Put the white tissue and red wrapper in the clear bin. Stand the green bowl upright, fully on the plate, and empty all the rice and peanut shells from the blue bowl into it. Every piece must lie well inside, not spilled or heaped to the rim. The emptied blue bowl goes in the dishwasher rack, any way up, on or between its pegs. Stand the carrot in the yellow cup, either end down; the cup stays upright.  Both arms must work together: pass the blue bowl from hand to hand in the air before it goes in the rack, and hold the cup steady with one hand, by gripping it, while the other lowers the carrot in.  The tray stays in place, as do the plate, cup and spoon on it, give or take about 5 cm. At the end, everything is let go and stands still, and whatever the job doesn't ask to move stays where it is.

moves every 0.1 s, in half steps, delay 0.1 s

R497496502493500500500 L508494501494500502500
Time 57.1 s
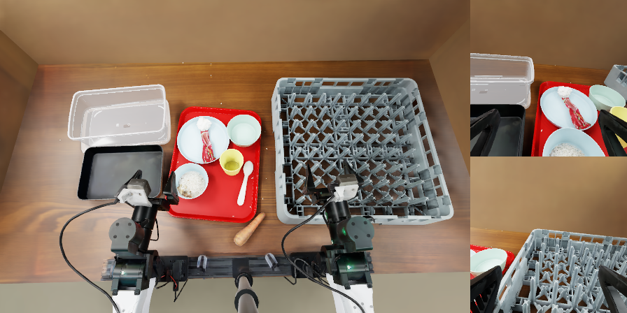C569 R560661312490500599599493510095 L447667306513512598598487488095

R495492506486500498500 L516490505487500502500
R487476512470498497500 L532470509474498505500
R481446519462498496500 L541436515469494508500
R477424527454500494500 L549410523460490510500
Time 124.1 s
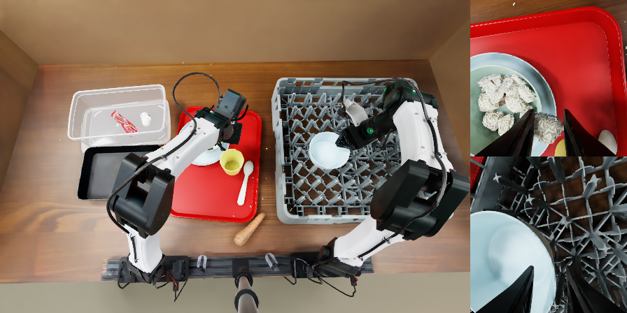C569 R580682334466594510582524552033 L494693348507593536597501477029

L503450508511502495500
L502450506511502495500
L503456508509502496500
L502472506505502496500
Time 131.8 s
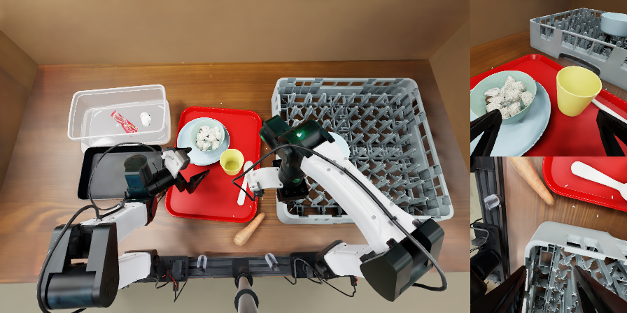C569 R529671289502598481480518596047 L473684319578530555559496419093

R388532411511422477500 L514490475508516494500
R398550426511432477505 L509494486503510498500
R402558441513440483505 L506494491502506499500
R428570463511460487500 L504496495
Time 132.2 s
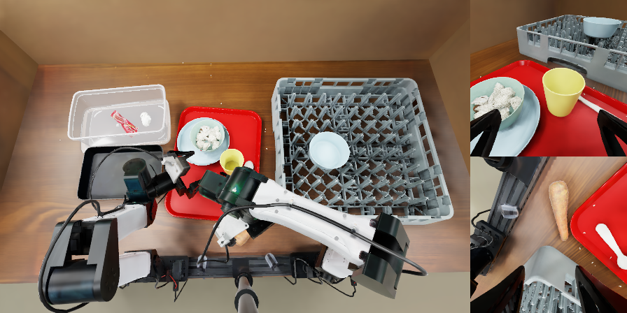C569 R511676273518598490440519578051 L475683316582526550553499415093

R446576477508472491500 L502494496
R474570492506484491500 L502494496
R498566494502492489500 L502494499
R508548497500496490500 L500494500
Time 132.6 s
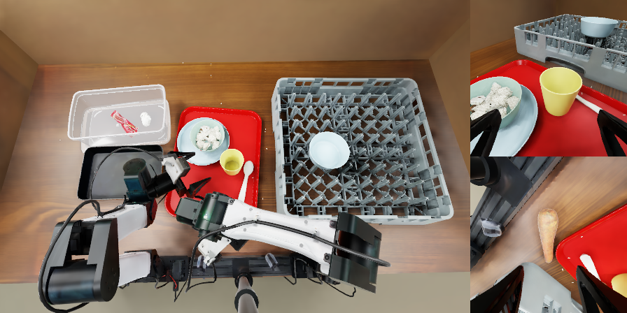C569 R502686269519598497429516569052 L475683315583526549551498414093

R508532497500496490500 L501494502
R505522496500496490500 L501496502
R503520498500496493500
R503520498500496493500
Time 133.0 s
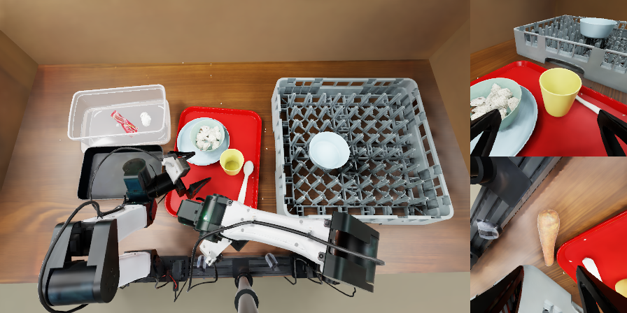C569 R503689269520598497429516569052 L475683315583526549551498414093

R503520498500496493500
R503516498500496493500
R502510496
R500504497
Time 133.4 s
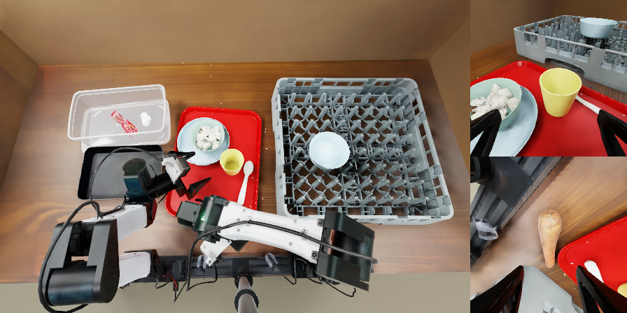C569 R503691269523597497429519568052 L475683315583526549551499414093

hold
hold
hold
R500520497502500496500
R501538494507500492500
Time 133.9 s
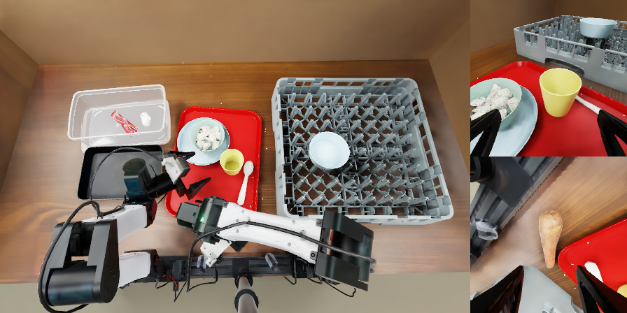C569 R503691269523597498429519567052 L475683315583526549551499414093

R507568490511500487500
R511584487515502484500
R515578489513504488500
R514564492511506492500
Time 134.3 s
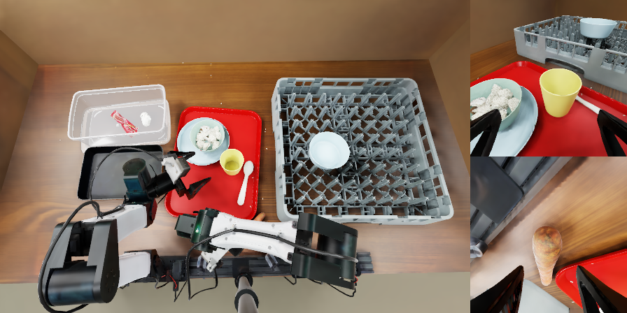C569 R503704266528596503427519565052 L475683315583526549551499414093

R512540499508508497500
R507528500503508498500
R506514501502506499500
R503506500502506499500
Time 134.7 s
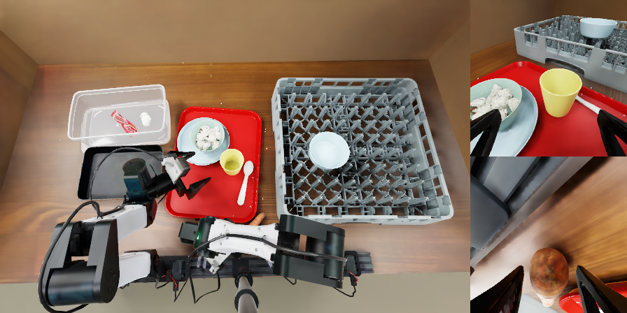C569 R504711266530595506428519566052 L475683315583526549551499414093

R501500502503506500492
R500500500503506500492
hold
hold
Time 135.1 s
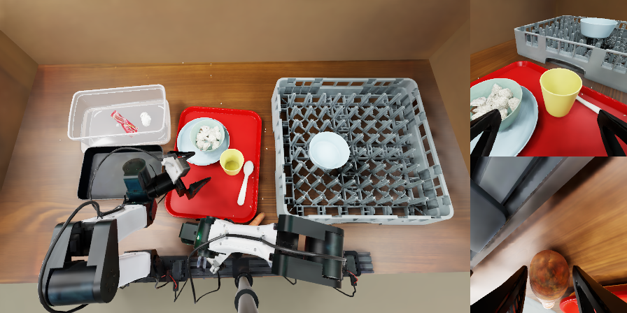C569 R505712266531595506428519567045 L475683315583526549551499414093

hold
hold
R500500500500502500460
R500500500500500500460
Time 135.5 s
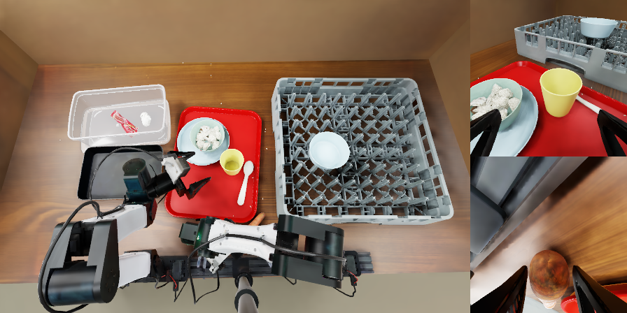C569 R505712266531595506430519568040 L475683315583526549551499414093

R498500501500500500465
R498500501500500500465
R498500501500500500465
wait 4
R498490501 L506506498
R497480502 L514514495
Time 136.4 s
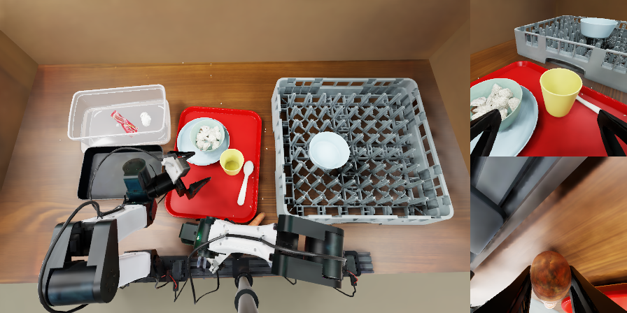C569 R505712266531595506430519569035 L475683315583525550551500414094

R494454505 L523532491
R486432508 L530554483488500497500
R472406516498500511490 L533566481483498497500
R467388522497502517490 L533570481480496497500
